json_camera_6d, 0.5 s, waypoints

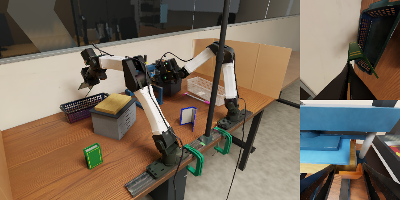R 36 -140 1285, -63 7 77, 72 -33 61, 58. L -362 -101 1080, -51 32 80, 43 90 -8, 3. Camera 646, -1 -88 -47
{"right": {"position": [0.036, -0.140, 1.285], "rotation": [-0.294, -0.942, -0.159, 0.718, -0.328, 0.614], "gripper": 0.058}, "left": {"position": [-0.362, -0.101, 1.080], "rotation": [0.742, -0.306, 0.596, 0.433, 0.898, -0.079], "gripper": 0.003}}

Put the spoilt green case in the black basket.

{"right": {"position": [0.036, -0.140, 1.285], "rotation": [-0.293, -0.943, -0.158, 0.718, -0.326, 0.614], "gripper": 0.058}, "left": {"position": [-0.367, -0.054, 1.110], "rotation": [0.743, -0.319, 0.588, 0.496, 0.852, -0.164], "gripper": 0.000}}
